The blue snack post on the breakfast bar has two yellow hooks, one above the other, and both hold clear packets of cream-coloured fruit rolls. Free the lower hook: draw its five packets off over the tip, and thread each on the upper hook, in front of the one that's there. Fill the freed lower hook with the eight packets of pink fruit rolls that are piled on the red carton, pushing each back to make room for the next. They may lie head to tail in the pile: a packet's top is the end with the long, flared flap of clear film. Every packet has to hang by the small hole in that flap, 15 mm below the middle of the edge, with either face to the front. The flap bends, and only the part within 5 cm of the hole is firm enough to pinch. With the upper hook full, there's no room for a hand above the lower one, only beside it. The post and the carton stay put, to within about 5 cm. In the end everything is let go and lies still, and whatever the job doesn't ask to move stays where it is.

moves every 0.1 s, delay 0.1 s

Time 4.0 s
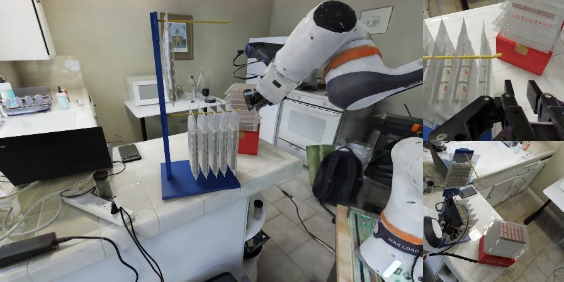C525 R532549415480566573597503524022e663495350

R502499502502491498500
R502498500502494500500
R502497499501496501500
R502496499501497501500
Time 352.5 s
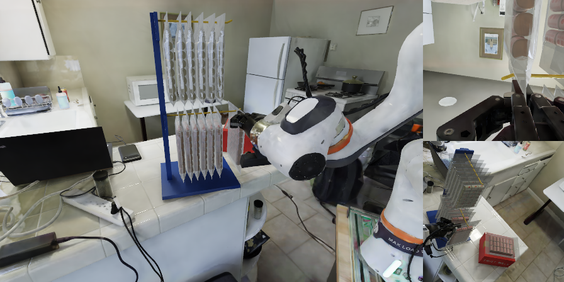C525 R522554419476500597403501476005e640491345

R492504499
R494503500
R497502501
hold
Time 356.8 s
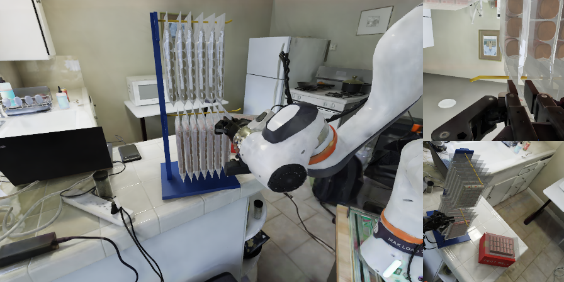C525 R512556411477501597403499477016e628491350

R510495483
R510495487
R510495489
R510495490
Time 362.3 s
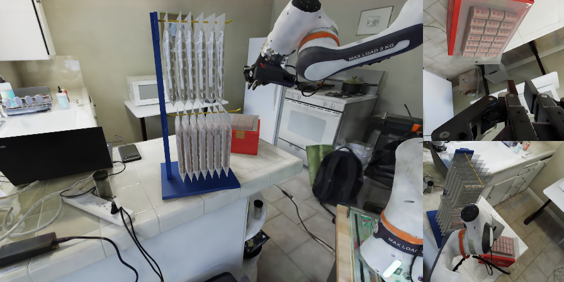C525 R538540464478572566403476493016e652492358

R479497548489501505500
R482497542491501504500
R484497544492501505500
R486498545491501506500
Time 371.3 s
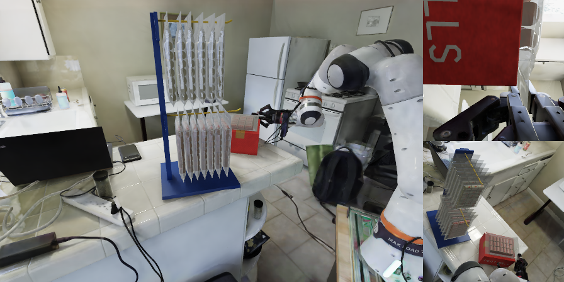C525 R555588521403500524500400500005e613515411

R500500499500500500495
R500500499500500500495
R500500499500500500495
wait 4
R500484499505500498495
R500467498510500497495
R500443496516500494495
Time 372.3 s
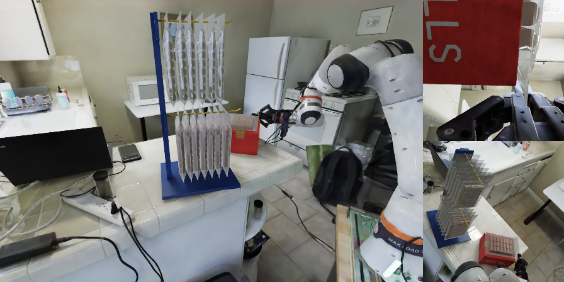C525 R555588521403500524500400499005e613514410

R499423494520500491495
R499410490522502489495
R501428490517502491495
R501429487516502491495
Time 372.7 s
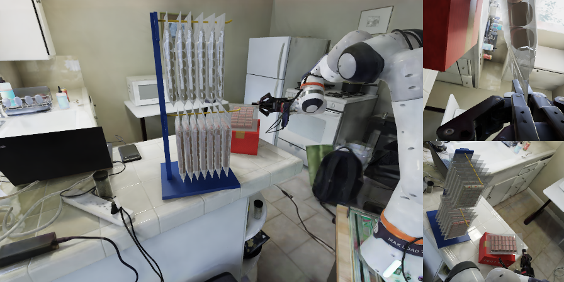C525 R553567522403505524491402481005e617506401

R501432483515504488495
R500427481516505484495
R494420479516507481495
R491416478516509479495
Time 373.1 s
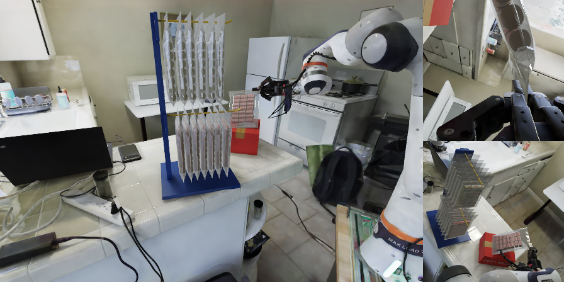C525 R552552520405514529477407471005e623499390

R481421482513510479495
R472427487511511478495
R464442495508511481495
R459454503507510483495
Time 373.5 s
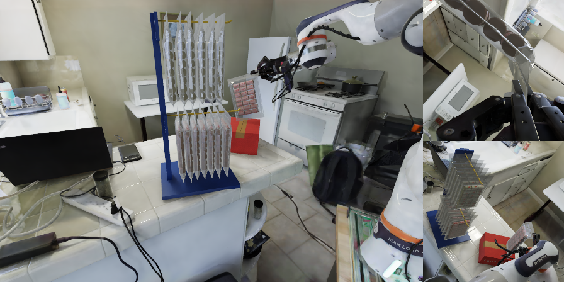C525 R545529515416534542450421464005e630493377

R457464508506509485495
R468475510504507489495
R466479513504508489495
R464480515505509488495
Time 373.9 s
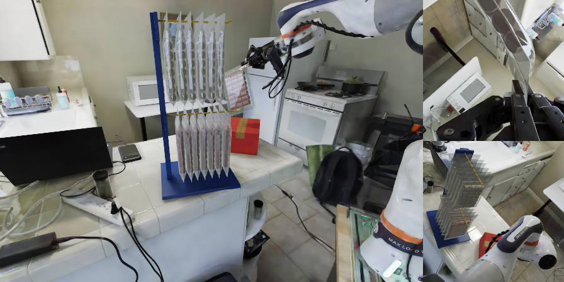C525 R535523515424543548438429466005e627493376

R458478516505509487495
R462479513505507491495
R460479506506508489495
R461480499508509485495
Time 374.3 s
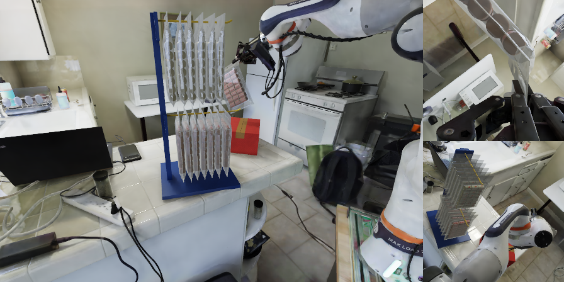C525 R525520516434551554427438470005e621495378

R466480497508508486495
R478481484509506488495
R492483475509505488495
R503485467509505487495
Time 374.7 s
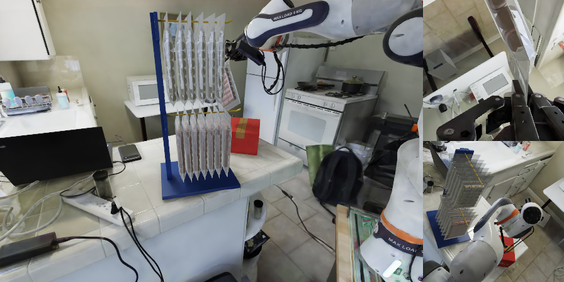C525 R515518512446557562417452472005e617496378

R513487458508503488495
R522491451506502489495
R529494447505501490495
R528495455504500492495
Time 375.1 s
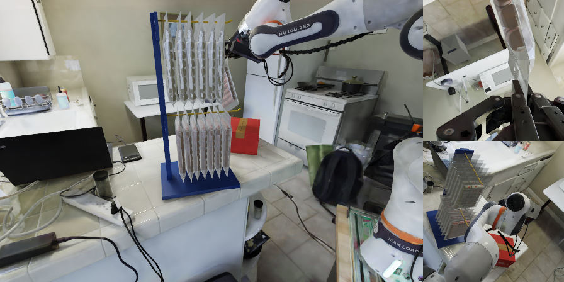C525 R514516503457557570410466473005e621494374

R528496453504499493495
R528497451504499493495
R529497448505499492495
R526496456504499493495
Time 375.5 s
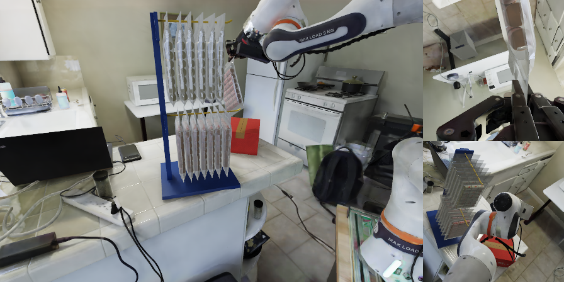C525 R520516492462557573408473473005e632491370

R528496456505499493495
R530496456507500493495
R532497453508500493495
R529496460507500494495
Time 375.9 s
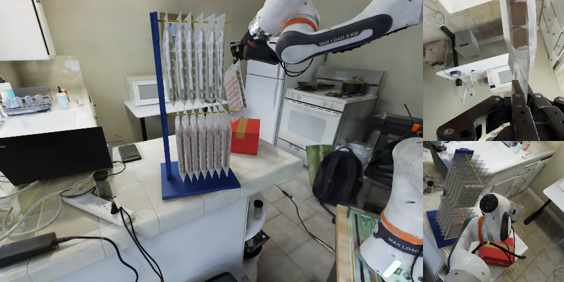C525 R524517479465557574406480471005e642491365

R530497460508500494495
R531499460509501494495
R532501457510502494495
R528499463509502495495
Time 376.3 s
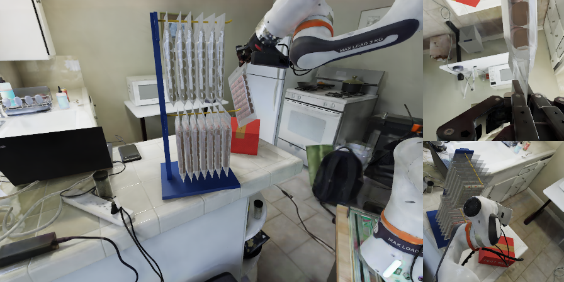C525 R529519468468555577406486470005e651492359

R527501463511502496495
R527503463513502497495
R528507460514502497495
R526505467512502497495
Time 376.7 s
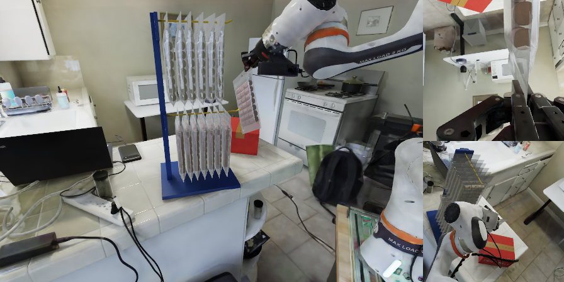C525 R533524454470549582405492470005e659494353

R524507468514503498495
R523509468516504499495
R521513466518504499495
R519509472516503499495
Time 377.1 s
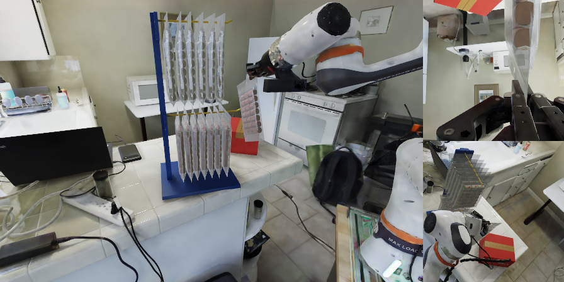C525 R536530444471541587404495471005e664496347

R517511474517503500495
R515511475518504501495
R513515473520504502495
R511510479518504502495
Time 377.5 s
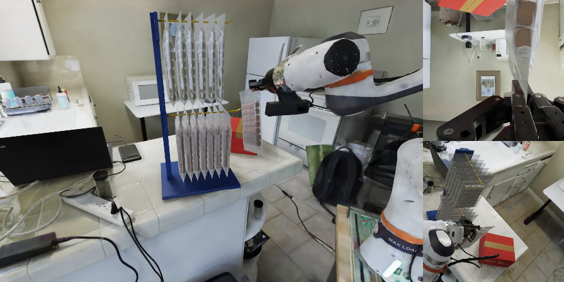C525 R537537435472531591404497472005e666497343

R506510480518503502495
R502509482519503503495
R497508483519503503495
R494509485517503502495
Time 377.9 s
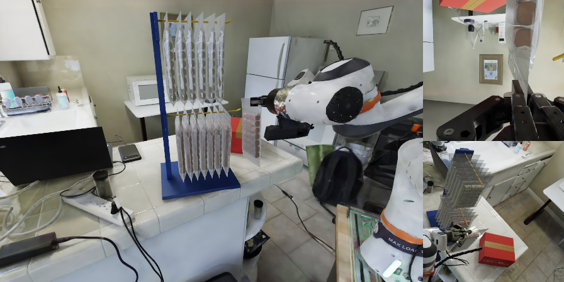C525 R537545427474518595404498474005e664497340

R494503491514503501495
R490498495511502501495
R488493498510502500495
R487490500509501500495
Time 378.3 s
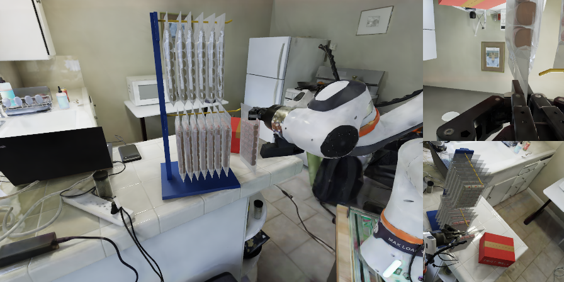C525 R536552422475510596403498475005e659495340

R486487500509501500495
R486486501508501500495
R486486501508501500495
R485486501508501500495
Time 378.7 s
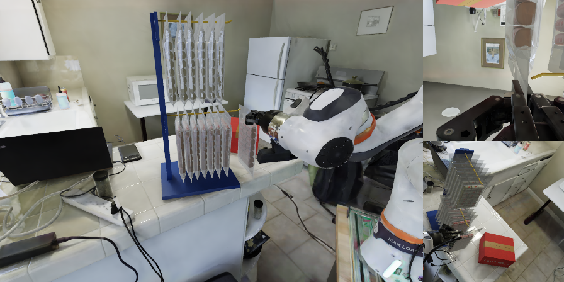C525 R534553420475507597403499475005e655494340

R485486501508501501495
R487486502507501500495
R490485503506501500495
R492483504506501500495
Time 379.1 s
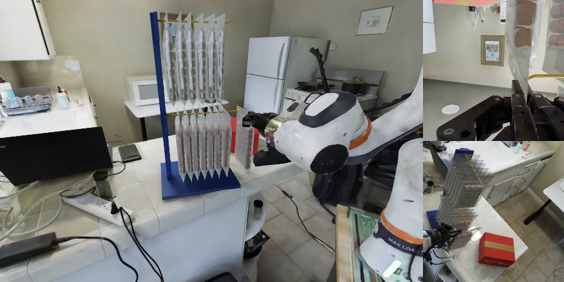C525 R531554419475505597403499475005e651493341

R494482504506501500495
R495482504506501500495
R495482504506501500495
R495485504505501500495
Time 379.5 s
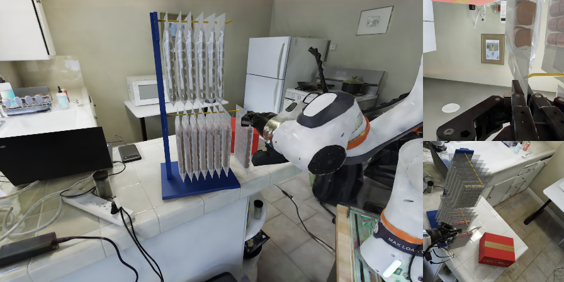C525 R530552419476503597403499476005e650493341

R496490503503501499495
R498496501
hold
hold
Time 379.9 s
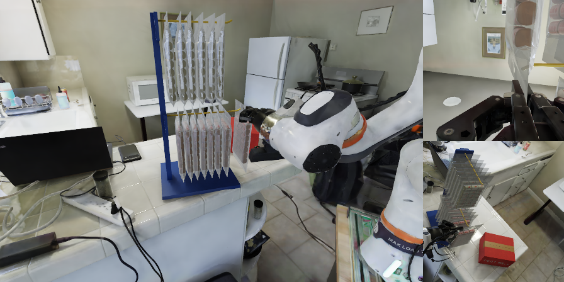C525 R529550420477500597403499477005e649493341

hold
hold
hold
hold
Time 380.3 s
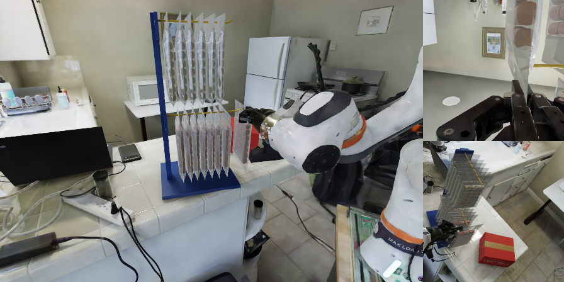C525 R529550420477500597403500477005e648493341

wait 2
R499499500
R498499500
R495499500
R493500499
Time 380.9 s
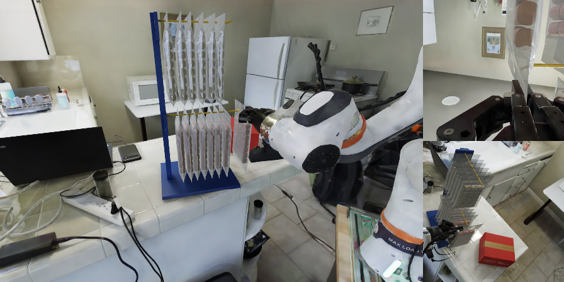C525 R529550420477500597403500477005e648493341

R491501499
R489503498
R488504498
R488505498
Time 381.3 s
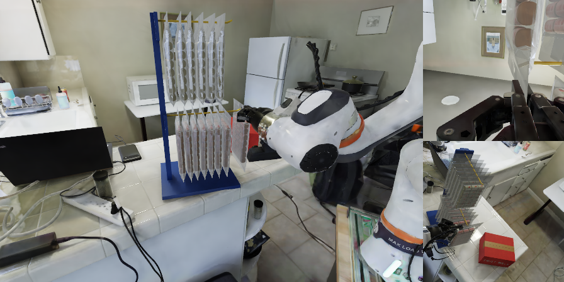C525 R527549420476500597403500476005e647493342

R486507498
R486509498
R488509499
R488507499
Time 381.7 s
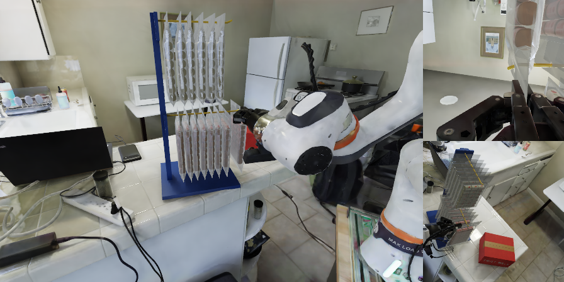C525 R524551419476500597403501476005e643492343

R489505499
R488504499
R489504499
R490504499
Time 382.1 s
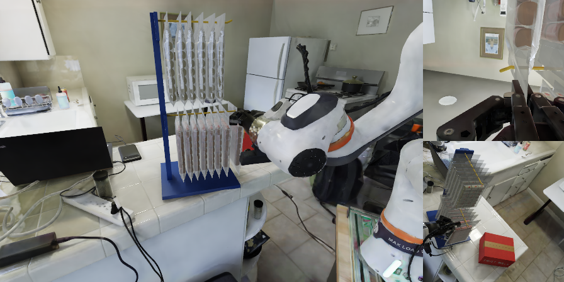C525 R521551418477500597403502477005e640491345

R490504500
R492503500
R494503500
R496503501
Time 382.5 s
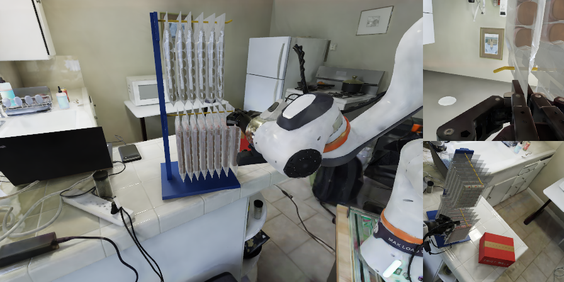C525 R520551418477501597403502477005e638491346

R498503501
R498503501
R498502500
R499501500
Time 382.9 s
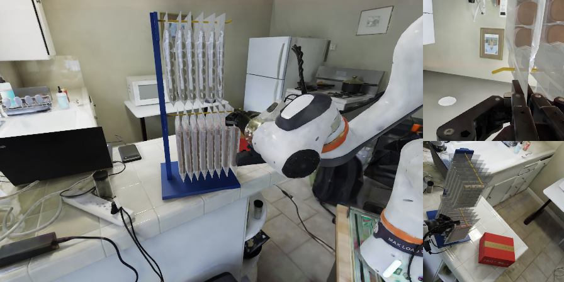C525 R519552418477501597403501477005e638491346

hold
hold
hold
hold
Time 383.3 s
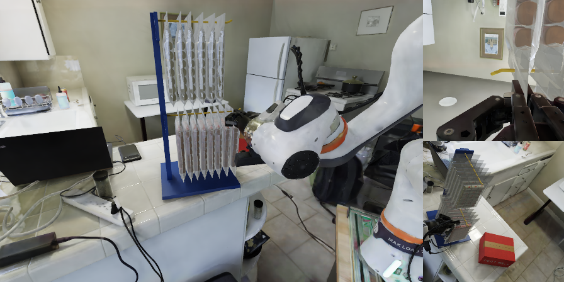C525 R519552418477500597403500477005e637491346

hold
R499500500
R497501499
R497501499501500500514
R498501500500500500511
R498502500500500500510
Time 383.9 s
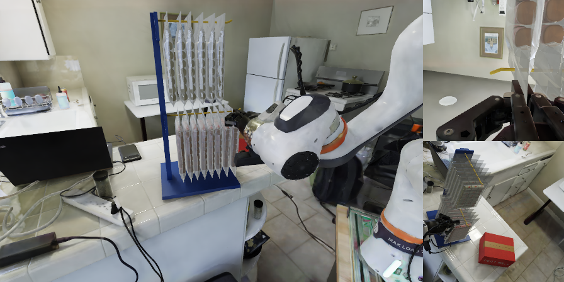C525 R518551418477499597403500477015e637491346

R499506500
R500508500
R500508500
R501507500
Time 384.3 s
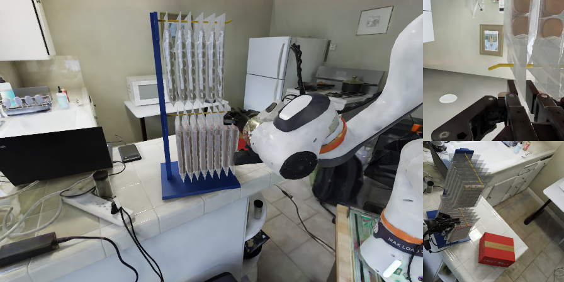C525 R518551418477499597403500477016e636491346

R501506500
R501504500
R501502500
R503501493
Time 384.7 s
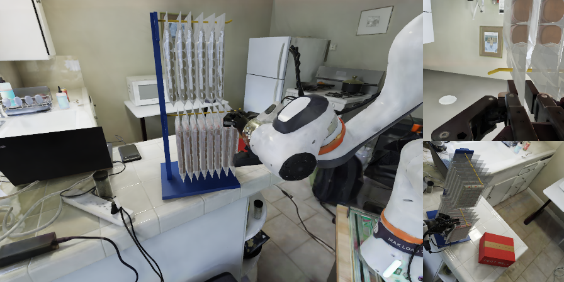C525 R518552418477499597403500477016e636491347

R505501487
R509501473
R513500462
R519497454
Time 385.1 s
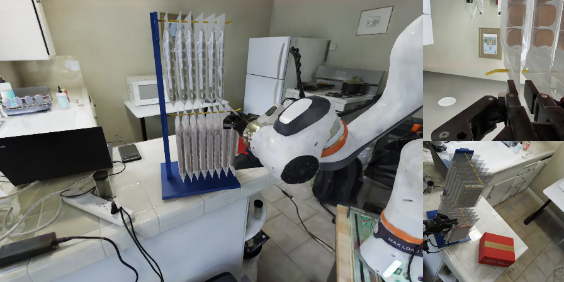C525 R517553414476501597403500476016e636491346

R524495451
R523493464
R526493469502500499540
R527493475502501499540
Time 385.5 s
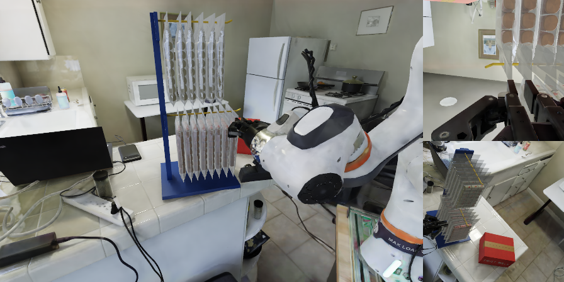C525 R521554400476501597403498476019e639492343

R528494476502501498540
R527493477502501498540
R523493481502501498540
R521493485502501498538
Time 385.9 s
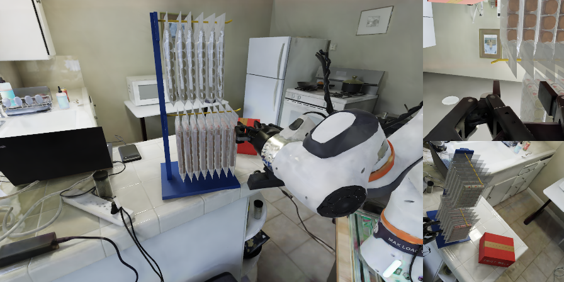C525 R525554393476501597403498476058e643492341

R519493488501501498529
R518494490501501497519
R517494490502501497509
R517494490502501497500
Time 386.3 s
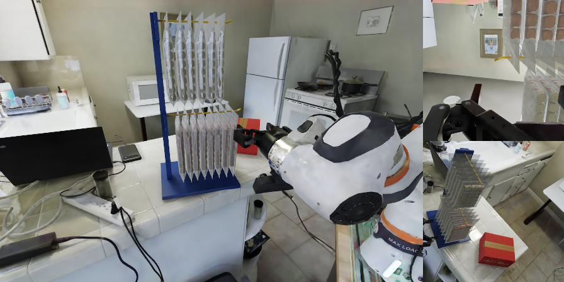C525 R527554391476501597403497476087e645493340

R517494489502500497500
R516494491
R514494493
R513494496
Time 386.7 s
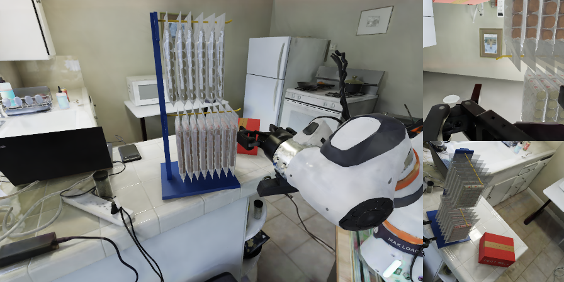C525 R529554388475500597403498475087e647493340

R512494497
R511495498
R511495498
R509495498
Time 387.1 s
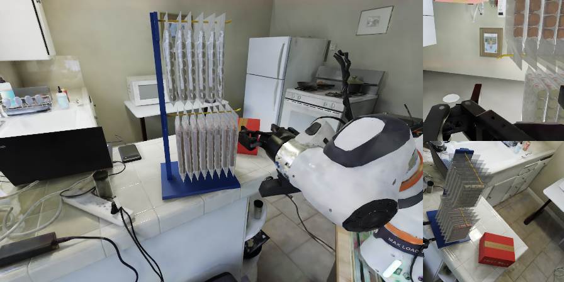C525 R530553388476500597403499476087e648493340

R507496499
R504497500
R501499502
R499501502
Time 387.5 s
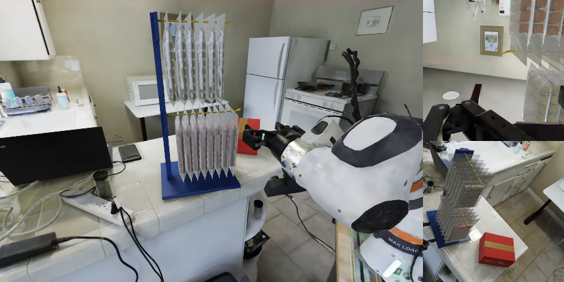C525 R532552387476499597403500476087e651494339

R498502501
R497502500
R497502499
R497502499
R497502499
R497502499
R497502499
R497502500
R497502500
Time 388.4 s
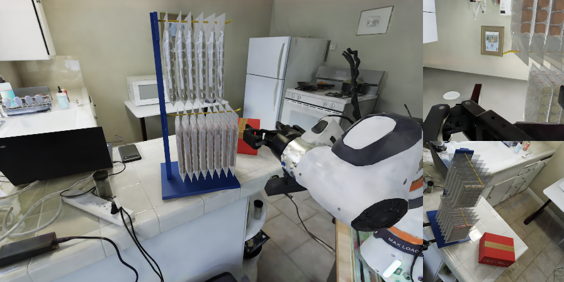C525 R532552388476499597403501476087e651494339

R498501500
R498500500
R498499500
R498499500
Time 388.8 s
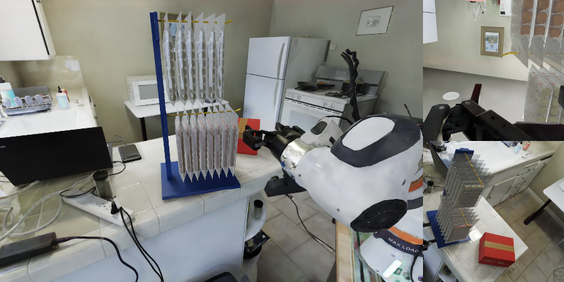C525 R532553388476500597403501476087e651494339

R498499500
hold
hold
hold
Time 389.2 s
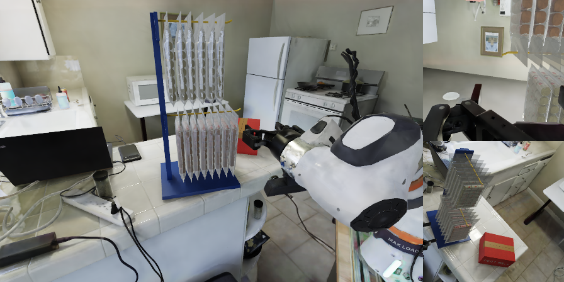C525 R532552388476500597403501476087e651494339

hold
hold
hold
hold
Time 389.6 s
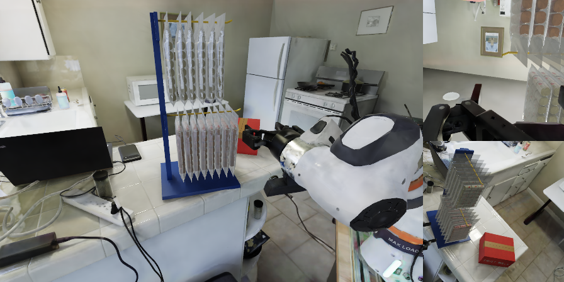C525 R532552388476500597403501476087e651494339

hold
hold
hold
hold
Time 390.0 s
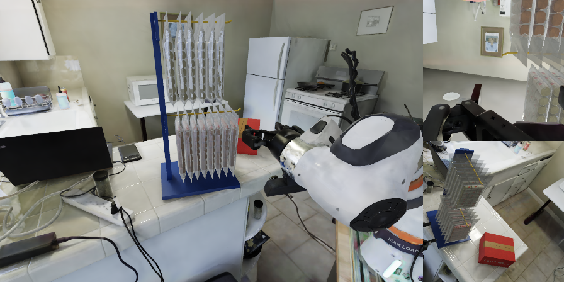C525 R532552388476500597403501476087e651494339

done
